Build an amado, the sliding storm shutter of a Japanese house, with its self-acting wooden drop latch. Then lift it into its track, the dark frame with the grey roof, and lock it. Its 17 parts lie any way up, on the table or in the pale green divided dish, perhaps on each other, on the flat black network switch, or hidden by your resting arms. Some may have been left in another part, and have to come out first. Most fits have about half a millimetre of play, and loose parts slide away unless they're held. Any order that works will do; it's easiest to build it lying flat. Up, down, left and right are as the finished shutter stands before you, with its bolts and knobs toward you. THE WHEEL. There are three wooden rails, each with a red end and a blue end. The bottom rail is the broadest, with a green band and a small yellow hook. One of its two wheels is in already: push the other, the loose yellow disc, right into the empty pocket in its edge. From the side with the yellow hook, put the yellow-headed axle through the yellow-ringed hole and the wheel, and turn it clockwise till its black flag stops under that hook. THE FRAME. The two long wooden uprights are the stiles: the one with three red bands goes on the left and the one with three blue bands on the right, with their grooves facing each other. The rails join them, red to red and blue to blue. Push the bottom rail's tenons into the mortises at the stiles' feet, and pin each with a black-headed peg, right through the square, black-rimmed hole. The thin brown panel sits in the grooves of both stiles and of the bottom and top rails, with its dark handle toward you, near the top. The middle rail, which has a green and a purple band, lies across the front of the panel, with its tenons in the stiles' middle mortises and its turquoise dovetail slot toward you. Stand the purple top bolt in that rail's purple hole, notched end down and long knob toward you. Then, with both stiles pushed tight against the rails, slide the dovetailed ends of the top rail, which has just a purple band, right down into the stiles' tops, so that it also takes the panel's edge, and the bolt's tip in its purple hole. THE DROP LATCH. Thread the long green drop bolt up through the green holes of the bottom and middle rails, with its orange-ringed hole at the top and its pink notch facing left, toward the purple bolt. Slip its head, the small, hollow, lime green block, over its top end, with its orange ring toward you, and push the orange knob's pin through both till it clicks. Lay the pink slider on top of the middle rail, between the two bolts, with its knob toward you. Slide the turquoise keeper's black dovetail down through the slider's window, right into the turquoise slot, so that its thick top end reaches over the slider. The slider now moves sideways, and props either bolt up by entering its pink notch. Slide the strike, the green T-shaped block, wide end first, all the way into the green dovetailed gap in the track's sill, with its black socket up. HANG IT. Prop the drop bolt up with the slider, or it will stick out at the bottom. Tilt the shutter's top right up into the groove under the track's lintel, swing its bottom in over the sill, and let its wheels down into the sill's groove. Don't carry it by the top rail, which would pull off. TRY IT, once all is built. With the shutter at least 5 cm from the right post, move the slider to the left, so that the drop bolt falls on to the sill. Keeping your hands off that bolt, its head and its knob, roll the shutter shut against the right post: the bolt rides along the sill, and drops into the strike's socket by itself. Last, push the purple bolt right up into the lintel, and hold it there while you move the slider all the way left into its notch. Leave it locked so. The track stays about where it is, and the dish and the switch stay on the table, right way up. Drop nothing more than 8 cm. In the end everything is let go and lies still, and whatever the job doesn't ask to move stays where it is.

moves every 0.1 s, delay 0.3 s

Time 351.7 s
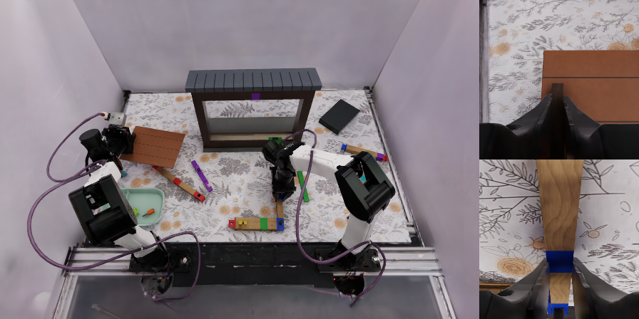C559 R529736348495600502600505499020 L396704398515532593598508481011

R504506497499500497490 L564508481496531496490
R504506497498500497490 L560507482496529496490
R504506497498500497490 L555507482497526496490
R504506497499500497490 L552506483497524496490
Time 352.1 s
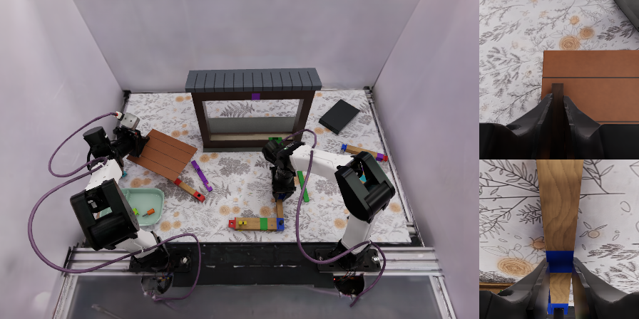C559 R529736348495600502600505499020 L410704395539535585589508456011

R504506497498500497490 L550506483497522495490
R504506497498500497490 L549506483497521495490
R505506497498500497490 L549506484497521495490
R504506497498500497490 L548506483497520494490
